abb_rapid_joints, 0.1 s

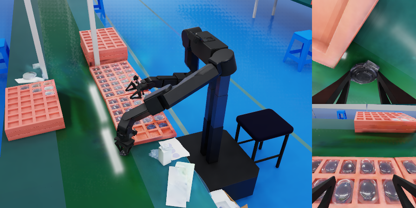R joints 4 6 0 -105 -5 1 31, 446 -223 124, 94 3 -34, 4 -100 2, 99. L joints 70 -7 -116 25 -39 -43 40, 601 208 15, 10 6 -99, -57 82 0, 45. Camera 862 1487 1235, -28 -78 -56, -94 34 0
T_ROB_R: MoveAbsJ [3.9,5.9,-0.1,-105.3,-5.2,0.6,31.0], vmax, fine, tool0;
T_ROB_R: g_MoveTo 99.0;
T_ROB_L: MoveAbsJ [69.8,-6.8,-116.2,25.0,-38.8,-43.3,39.5], vmax, fine, tool0;
T_ROB_L: g_MoveTo 45.4;

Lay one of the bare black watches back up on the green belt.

T_ROB_L: MoveAbsJ [69.7,-6.9,-116.1,24.3,-38.7,-43.1,39.8], vmax, fine, tool0;
T_ROB_L: g_MoveTo 30.4;
